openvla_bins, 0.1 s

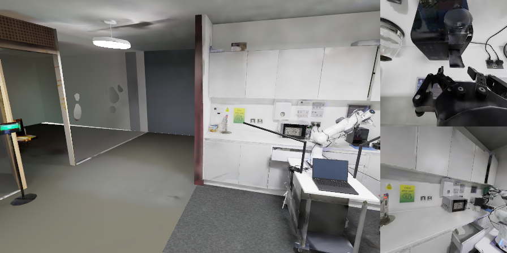R 2390 -49 2783, 23 41 88, -96 -6 28, 72. Camera 913, 0 -97 -23

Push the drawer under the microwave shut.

127 129 126 128 128 128 211
